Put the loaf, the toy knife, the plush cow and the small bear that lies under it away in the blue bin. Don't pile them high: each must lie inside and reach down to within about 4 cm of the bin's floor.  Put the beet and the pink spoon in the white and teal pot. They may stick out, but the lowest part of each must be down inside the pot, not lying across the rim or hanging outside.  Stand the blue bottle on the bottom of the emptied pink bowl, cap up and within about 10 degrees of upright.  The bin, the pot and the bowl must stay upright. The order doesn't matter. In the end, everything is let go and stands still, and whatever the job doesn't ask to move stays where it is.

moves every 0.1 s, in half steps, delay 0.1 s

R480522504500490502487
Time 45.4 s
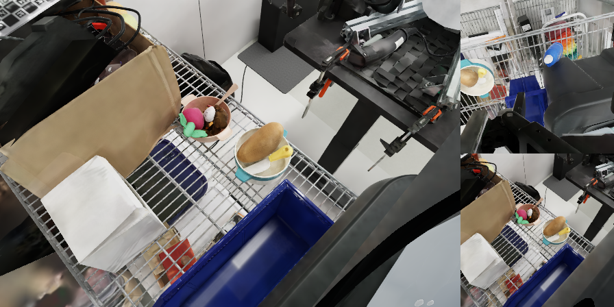C562 R581555315489594469558480421088e657462428

R459542508502478504487
R459542508502478504491
R446552507500474504500
R442558504500470504500
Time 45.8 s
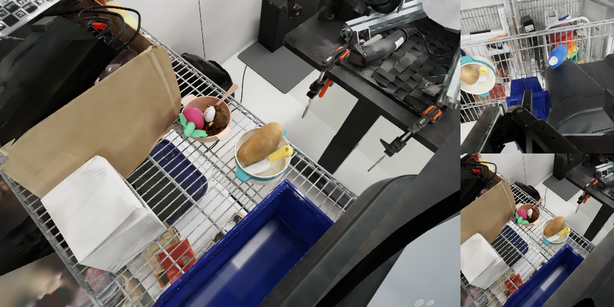C562 R577560317491595470564483425075e654462425

R436564504501466506500
R452548501498474504500
R449548497499466506500
R447548495501456506500
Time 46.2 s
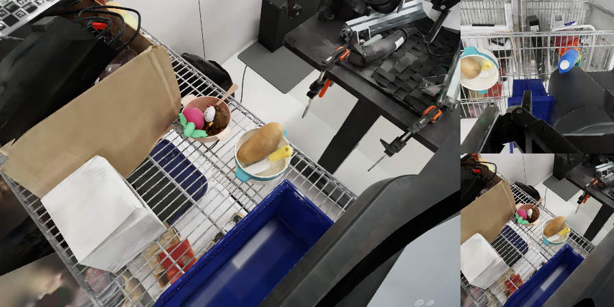C562 R570569320493595470574485435076e647461421

R445544495501448508500
R443542493501446508500
R445538491501444510500
R449536489501442510500
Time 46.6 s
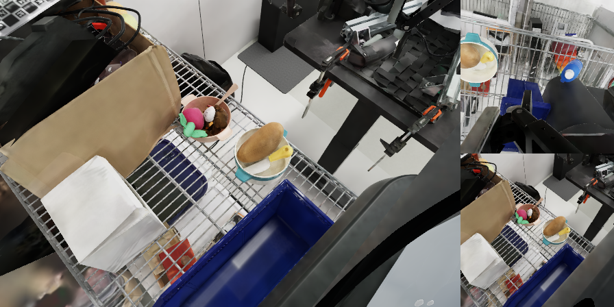C562 R564576322497596471588489454076e641461416

R451536489501442510500
R453534490501442510500
R455534492503442508500
R457532492503442508500
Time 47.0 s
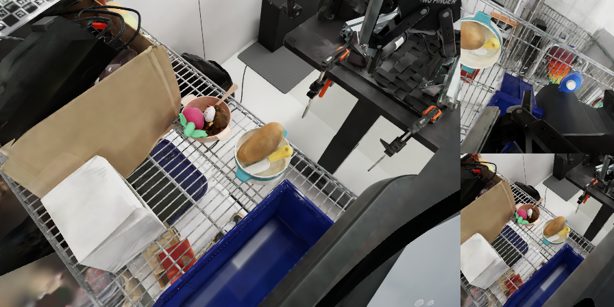C562 R558582323500596472598495481076e635463410

R459528492503442508500
R459526494503442508500
R459526496503442508500
R457526496503442506500
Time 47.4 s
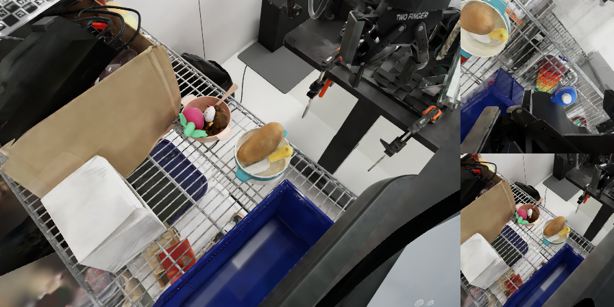C562 R553588323502597475600500510076e630464405

R456528498503442506500
R454528498503442506500
R452530501505442508500
R450532501505442508500
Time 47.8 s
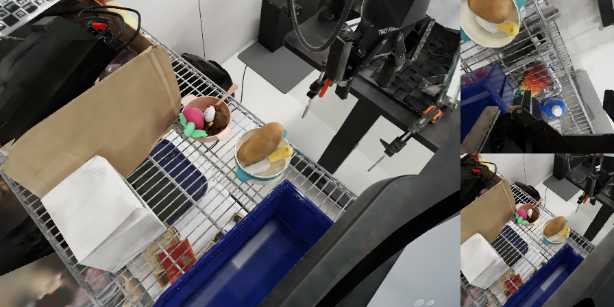C562 R549592324505597478593503537076e625466401

R448534503505440508500
R446536503505440510500
R444538503505440510500
R446538503507440509500
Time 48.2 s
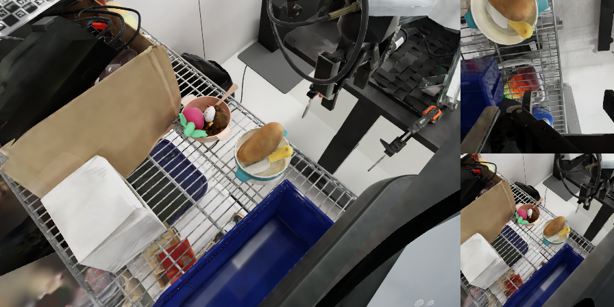C562 R544598325506598482578506562076e620469396

R446540501507440507500
R446540501505440508500
R442542502505440508500
R442542502505442508500
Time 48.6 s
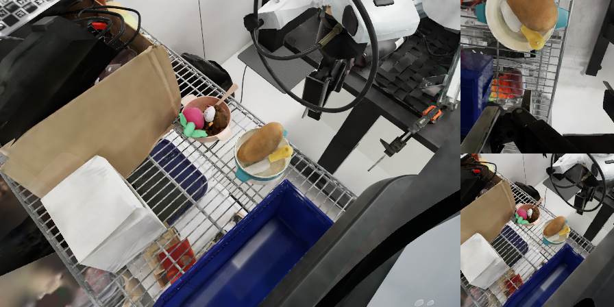C562 R538604327506599487557508582076e614473392

R440544502505442508500
R438546500505440510500
R436548500505440510500
R436548498503442510500
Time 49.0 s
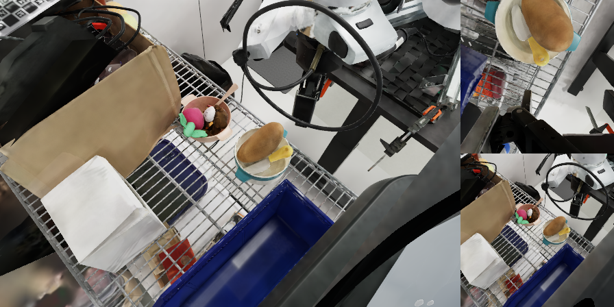C562 R532611328505600492531506595076e608478389

R447534495501458508500
R451530495501462508500
R453526494501464508500
R455524494501464506500
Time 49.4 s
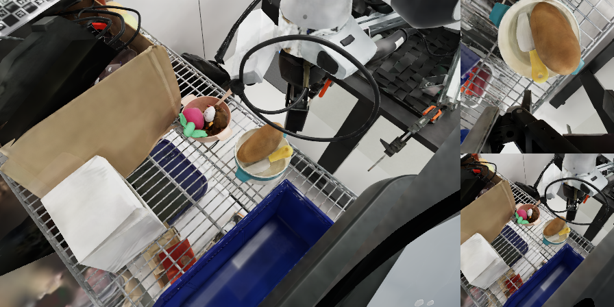C562 R526617329503600495507505600076e603482386

R461520494501472506500
R463518493499474506500
R465514493499476506500e463520516
R467514493498476504500e462518520
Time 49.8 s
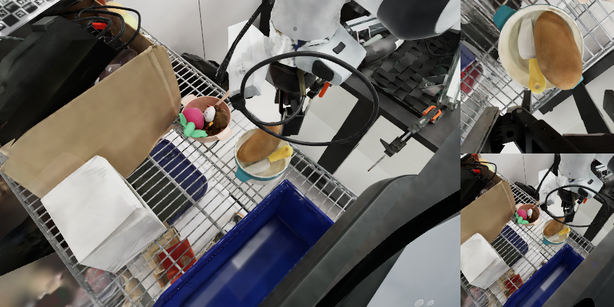C562 R523620330502600496495504600076e600485386

R467512495498478504500
R465512495498478504500
R469512493498480504500
R475508490498486504500e473516515
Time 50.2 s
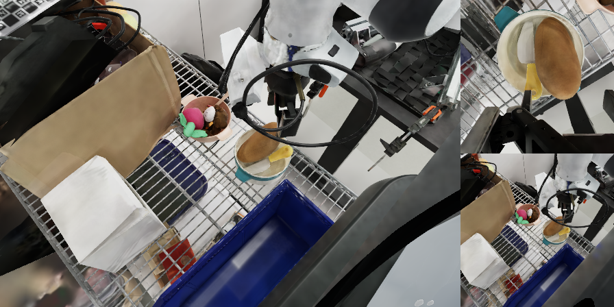C562 R520622330501600497485503599076e597486388

R481506490498490504500e477512516
R481502492496494502500
R481500494
R483498494
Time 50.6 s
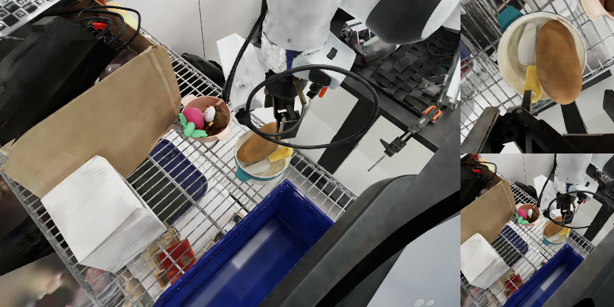C562 R520623330501600497480503598076e595487389

R483498492
R487500493
R491502495
R496502498
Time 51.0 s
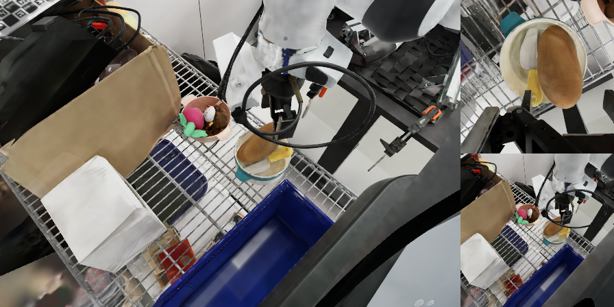C562 R518623329500600496479504598076e594488390

hold
hold
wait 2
R500522500500494502500
R500540498500488502500
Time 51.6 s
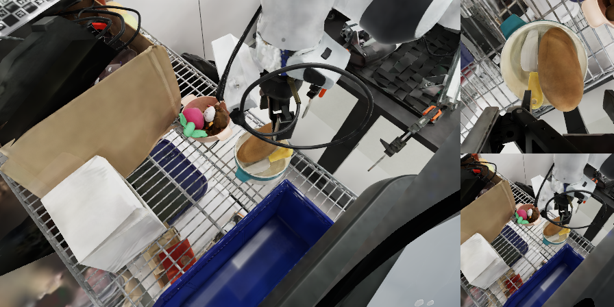C562 R517623329500600496479504598076e593489390

R502546498500488502500
R502550498500490502500e469528507
R500544498500492500500e467528513
R496536498
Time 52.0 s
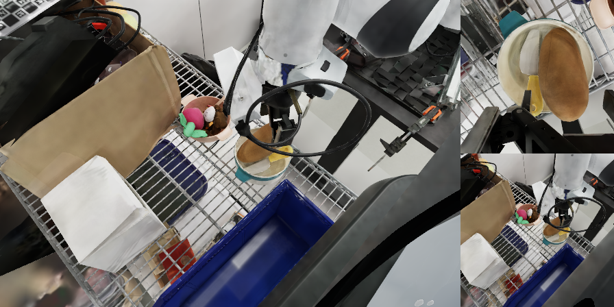C562 R518629329499600497475503597076e591491389

R494526501
R494522499
R498520496
R500520496e479516512
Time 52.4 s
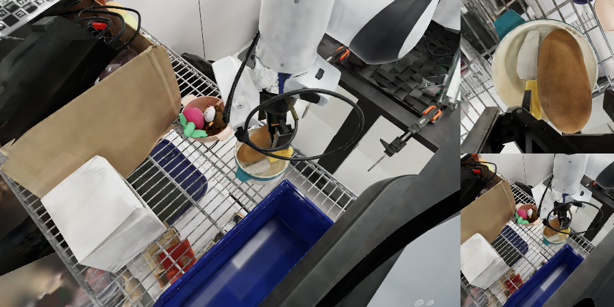C562 R517633329499600496474503596076e587494391

R500522496e477518516
R500522498
R498518500
R500512500
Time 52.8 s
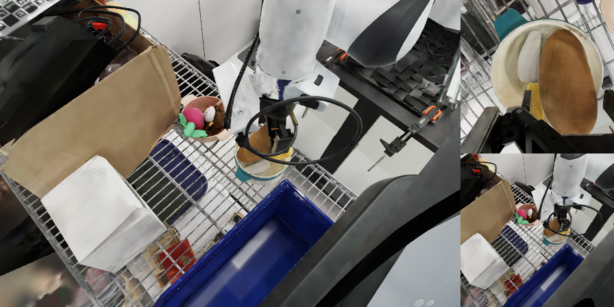C562 R517636329499600496474503596076e585496392

R500506498
hold
hold
hold
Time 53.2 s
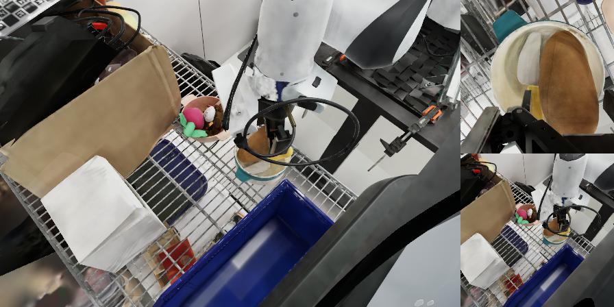C562 R517637328499600496474504596076e584497392

R502504502
R502502502
hold
hold
hold
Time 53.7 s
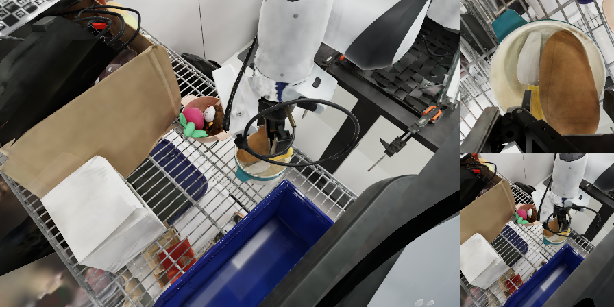C562 R517637328499600496474504596076e584497392

hold
R500500502502500500460
R500500502502500500460
R500500502500500500460
R500500502500500500460
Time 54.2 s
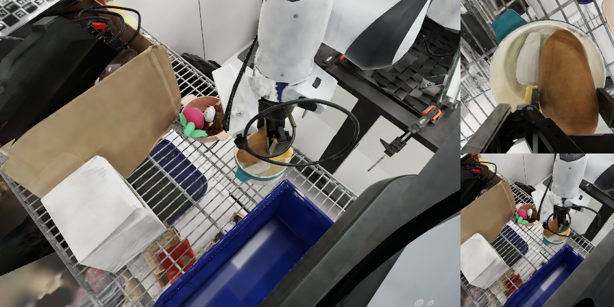C562 R517637328499600496474504596057e584497392

R502500502500500500460
R502500502500500500460
R502500502500500500460
hold
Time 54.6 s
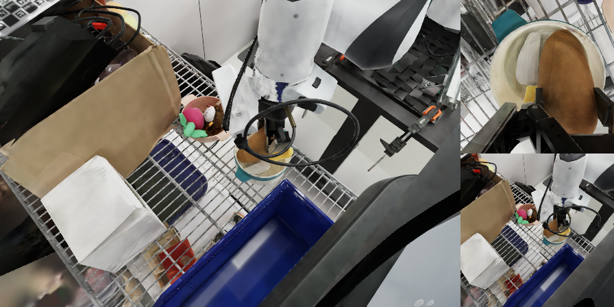C562 R517637328499600496474504596054e584497392

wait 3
R506480499
R512460497
R516436496
R520414496
R522388502
R523372506e546428544
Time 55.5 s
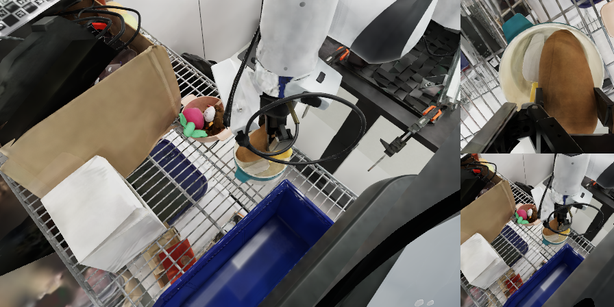C562 R517631326498600496473503596054e586494393

R521362510e551426549
R520360516
R518402520
R522442516
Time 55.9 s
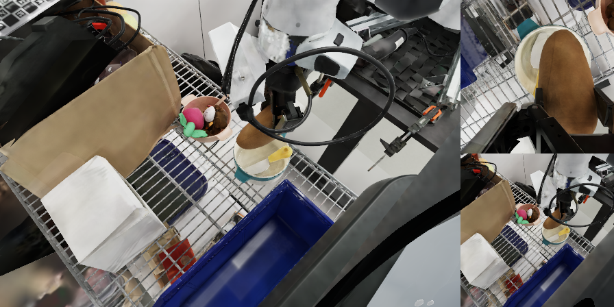C562 R516610326497600496474503596054e592486398

R525476512
R525494508
R523496506
R518494504
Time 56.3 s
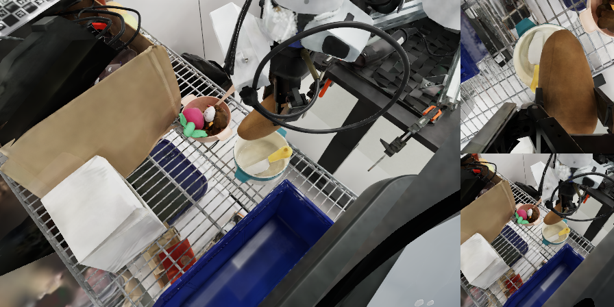C562 R517608327497600497474502596054e594483399

R515490505
R509490505
R504490504
R502494502
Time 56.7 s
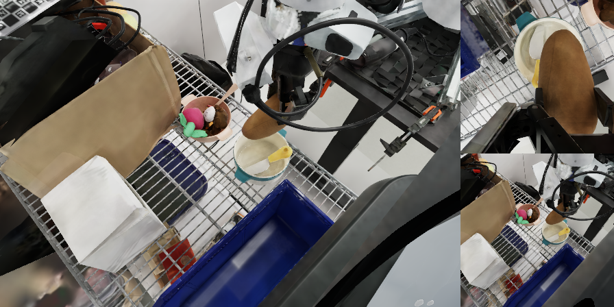C562 R519608327499600496475504597054e595482400

hold
hold
hold
hold
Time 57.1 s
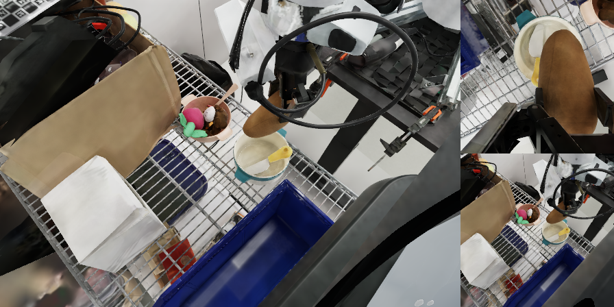C562 R520607328499600496474503596054e595482400

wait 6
R490480483498510496490
R483456467495520494490
R467440447491534489490
R455434432489544487490
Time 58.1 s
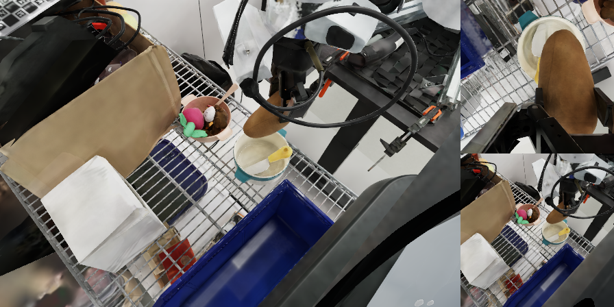C562 R519605326501600494478506597054e595482400

R445446425486550483490
R438466422486552481490
R432488416486554481490
R427500413486554479490
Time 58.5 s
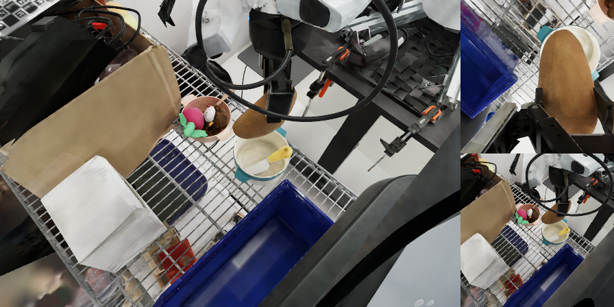C562 R513594318506599486501514599054e593484399

R427508413486554479490
R427508413486554479490
R431506412488554481490
R437504412488554481490
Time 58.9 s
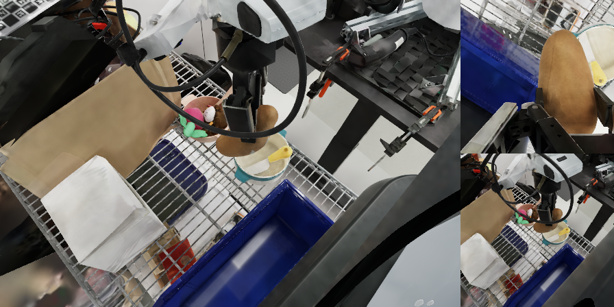C562 R504593306511596474531521593054e586494395

R445500407488556481490
R453498404488556481490
R458496402488556481490
R464494401488554481490
